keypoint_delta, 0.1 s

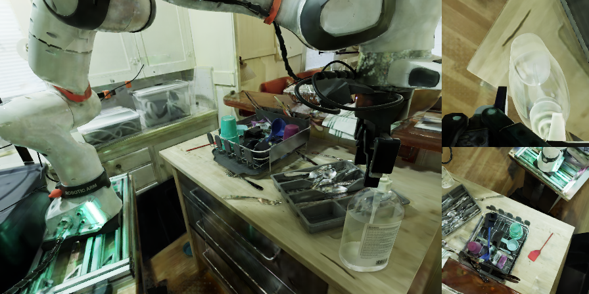R 251 251 354, -2 100 1, 32 0 95, 72. Camera 490, -4 43 90, 99 10 0

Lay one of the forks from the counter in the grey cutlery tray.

R450489530505500503502501494
